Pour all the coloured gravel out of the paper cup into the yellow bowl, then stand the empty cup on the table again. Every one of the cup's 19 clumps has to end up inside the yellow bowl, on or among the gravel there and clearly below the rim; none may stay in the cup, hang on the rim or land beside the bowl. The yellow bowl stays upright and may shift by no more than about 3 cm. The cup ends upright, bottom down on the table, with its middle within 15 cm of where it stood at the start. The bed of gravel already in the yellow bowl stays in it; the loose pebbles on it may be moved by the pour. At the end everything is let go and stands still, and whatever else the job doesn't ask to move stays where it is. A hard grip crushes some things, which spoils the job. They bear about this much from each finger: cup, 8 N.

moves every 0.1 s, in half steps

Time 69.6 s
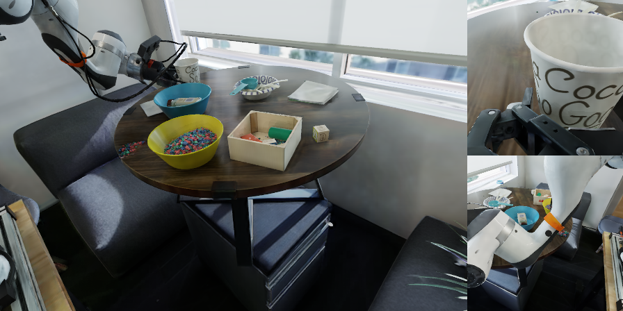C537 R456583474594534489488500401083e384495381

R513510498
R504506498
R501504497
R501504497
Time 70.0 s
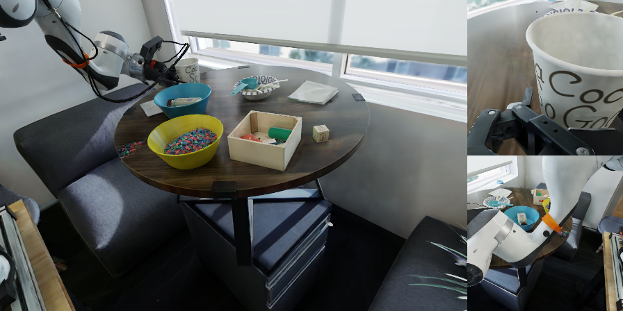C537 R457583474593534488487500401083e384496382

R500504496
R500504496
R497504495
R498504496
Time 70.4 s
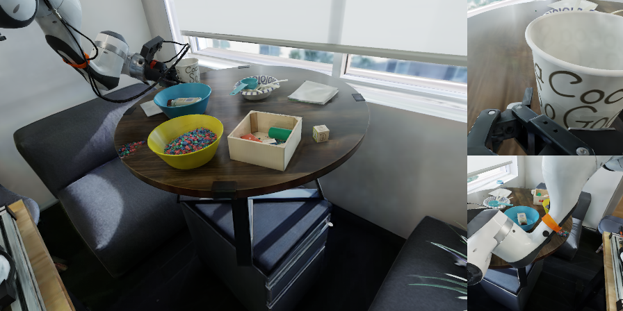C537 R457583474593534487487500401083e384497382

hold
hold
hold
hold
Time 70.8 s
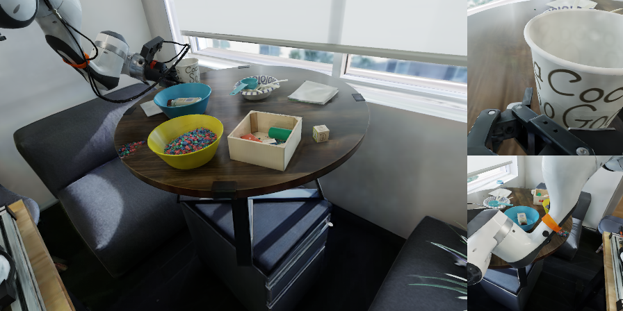C537 R457584474593535487486500401083e384497382

R499498498500500500487
R499498498499500498487
R499498498499500498489
hold
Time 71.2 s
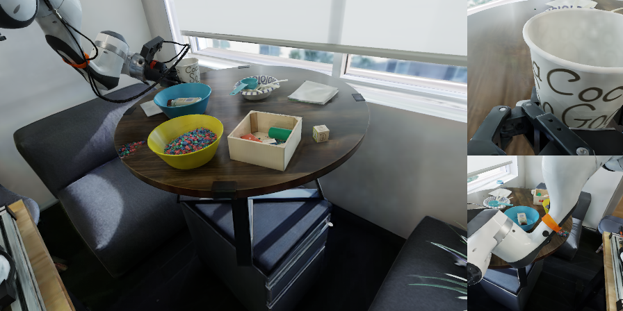C537 R457584474593535487486500401070e384497382

hold
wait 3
R499472498
R499446498
R506400484
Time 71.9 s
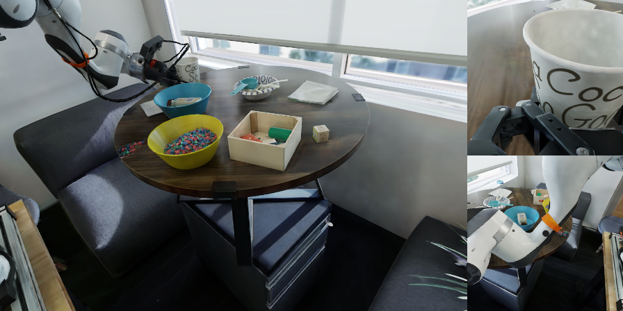C537 R457582474593534487486499401070e384495381

R512360470504500500500
R525356428526514499500
R536368390547528495500
R540404363565538491500
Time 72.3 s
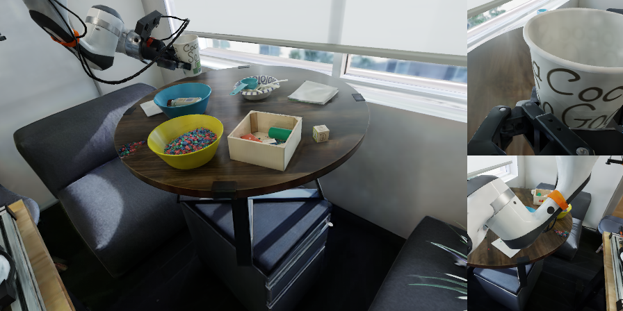C537 R462563468592534483478513403070e384485374

R542436351574544487500
R542464342577544485500
R544476337578546482500
R547486331577544481500
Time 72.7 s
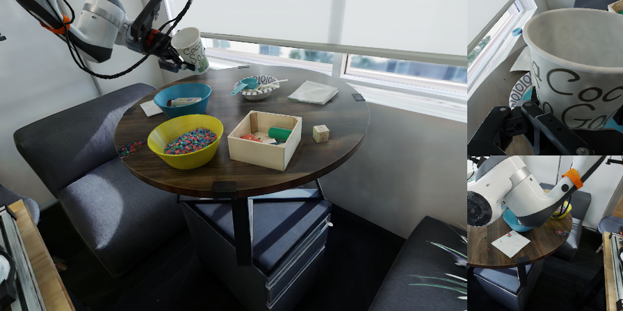C537 R470557447590534473458547422070e385474365

R550490327579544480500
R554496321578544478500
R554498317578544478500
R552502317577542476500
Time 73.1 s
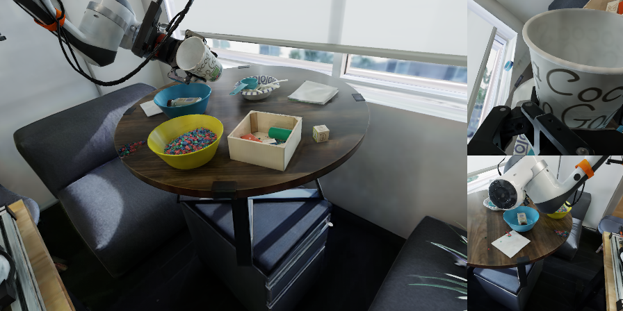C537 R481557423587534463452576456070e386467356

R549506321576542474500
R539506341569540473500
R532506363563536474500
R520502399551526477500
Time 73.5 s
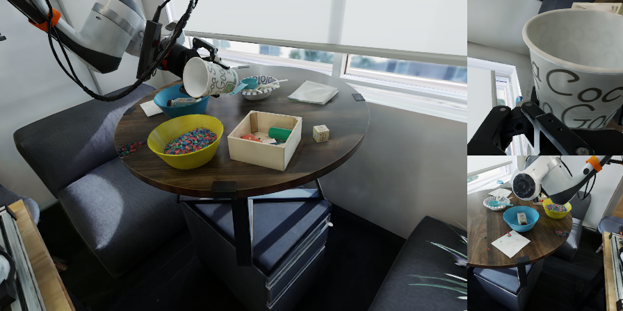C537 R489559400582536455457590493070e386462348

R514500427542518482500
R505496455530508488500
R499494476519502493500
R498492487512498497500
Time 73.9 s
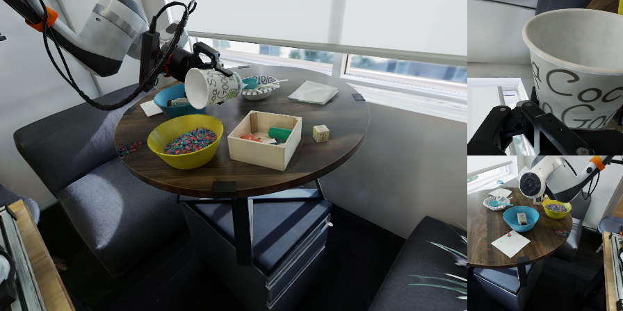C537 R490560394581537454462592507070e386461346

R498490492509496496500
R498490492507496497500
R498492492508496498500
R497492490506498499500
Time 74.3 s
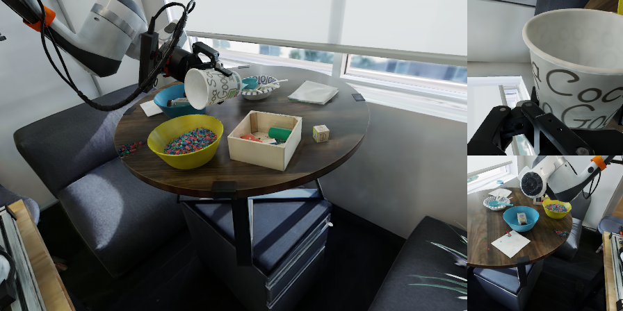C537 R490560394581537455463592509070e385460345

R498492492
R500494496
R500498500
hold
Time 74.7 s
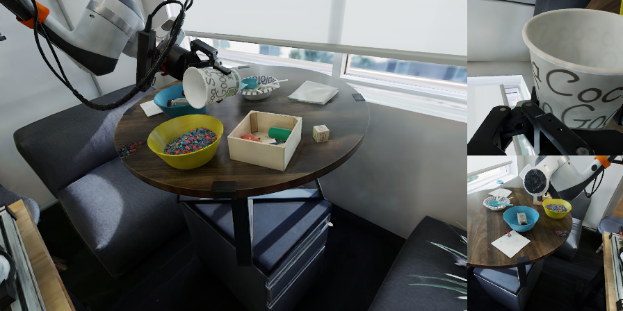C537 R490558393582538456463592510070e384459343

R501504502
R501504502
R501504497510506493500
R501504493523510487500
R499504485539518479500
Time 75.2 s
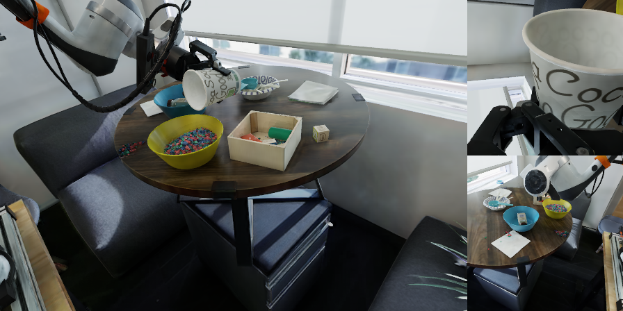C537 R490559392582537456467593518070e384459343

R498502477550522474500
R493496472553524472500
R491492471553524472500
R486486471550522474500
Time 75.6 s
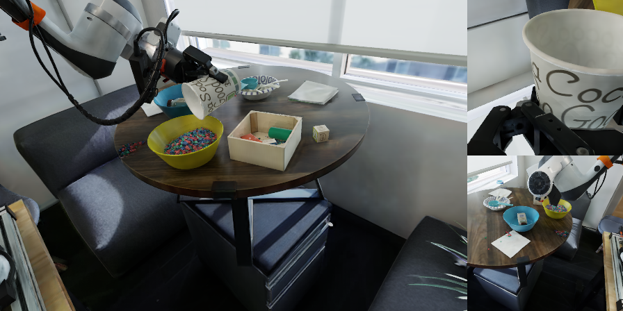C537 R489559389582538456484588545070e383458341

R484484472548522475500
R483482473546520476500
R483482473546520476500
R483482473544520476500
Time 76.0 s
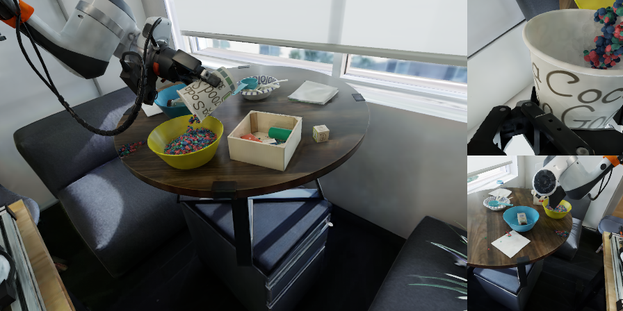C537 R487558385582538456501575566070e380456339

R483480473544520476500
R482480476542520477500
R482480476539518479500
R482480480535516481500
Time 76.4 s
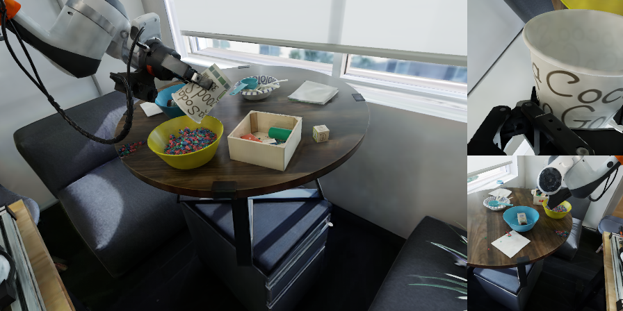C537 R485555382582537456516559580070e378454336

R482482482532514483500
R487486486522510490500
R491492491511506495500
R494496496
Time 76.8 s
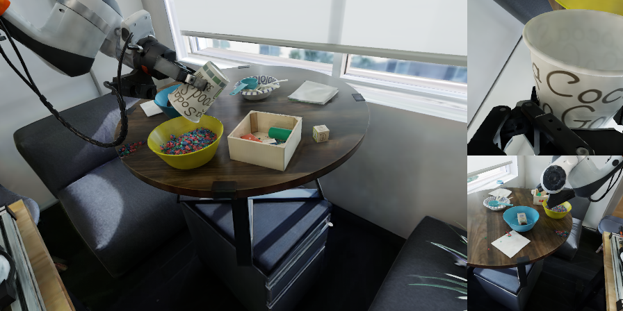C537 R484553381582537456523548584070e376453333

R496498497
hold
hold
hold
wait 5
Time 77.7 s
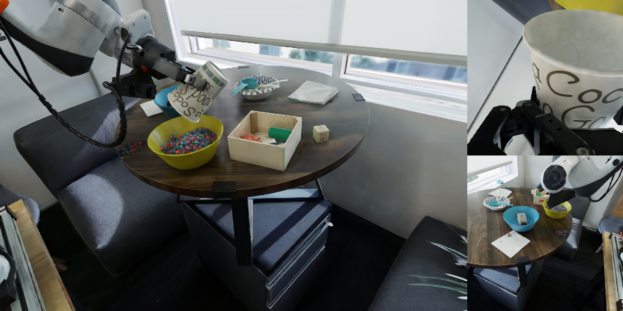C537 R484553380582537456524548585070e375453333

hold
hold
hold
R496496515487492506500
R492492530477486511500
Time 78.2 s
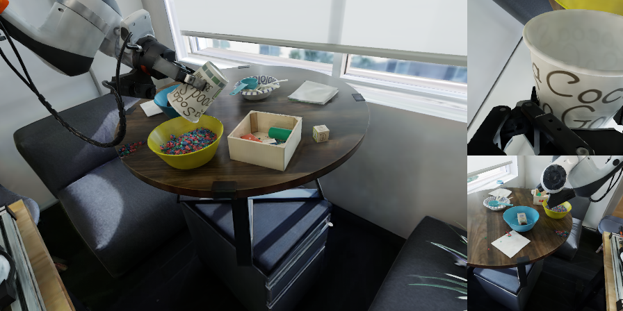C537 R483553381582537456522550584070e375453333

R487488555460476519500
R484484577450470524500
R481482598440464527500
R482484611432462529500
